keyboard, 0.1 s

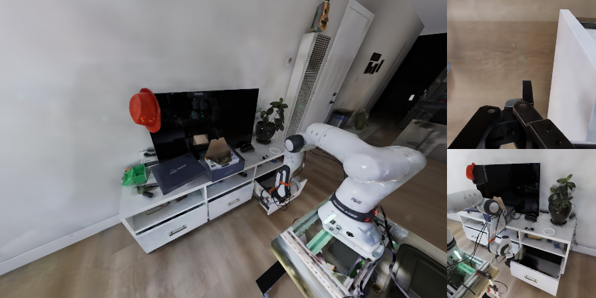R 518 1006 716, 9 100 -3, -50 7 86, 56. Camera 1242, 1 54 84, 100 -2 0

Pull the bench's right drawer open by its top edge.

> d1 r1 s2 x1
